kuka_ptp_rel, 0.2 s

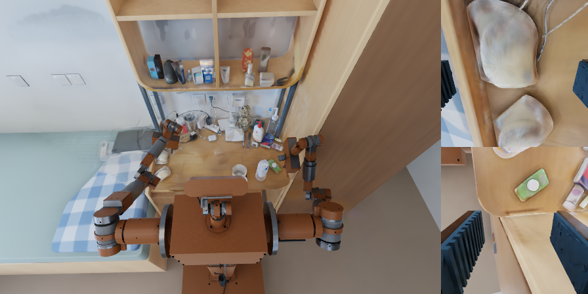R joints 136 -73 -91 -112 25 142 -78, 413 -359 263, 25 0 -97, 97 -1 25, 47. L joints -133 -92 124 -55 -7 100 -23, 617 348 96, 1 27 -96, -6 -96 -27, 82. Camera -191 -14 1339, 55 0 -83, -3 -100 -2

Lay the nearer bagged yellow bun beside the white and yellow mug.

R: GRIP(48.1)
L: PTP_REL {A1 -0.29, A2 -0.02, A3 -0.22, A4 0.64, A5 0.10, A6 0.04, A7 -0.14}
L: GRIP(81.0)
